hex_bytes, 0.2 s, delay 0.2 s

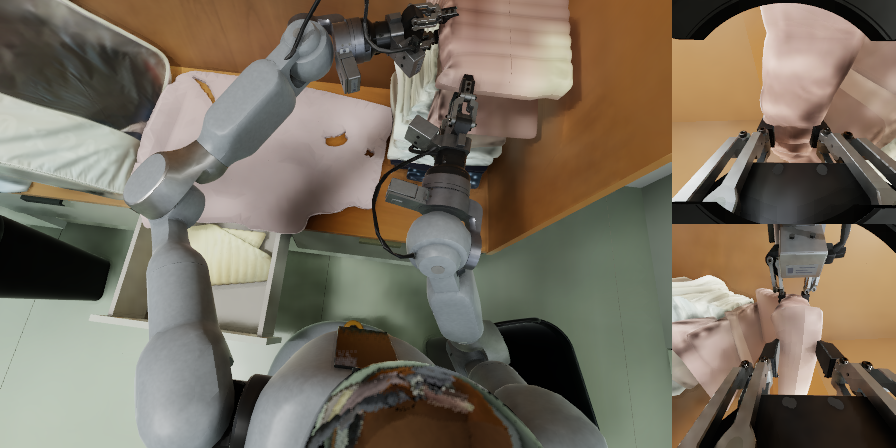R 221 490 416, 23 -7 97, 0 -100 -8, 44. L 231 479 535, 98 -3 19, 2 100 6, 35. Camera 1280, 0 95 30, 100 0 0

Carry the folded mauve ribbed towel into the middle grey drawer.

8F27ED7D680D903851FFF7AD80E6A67BC703812FFF
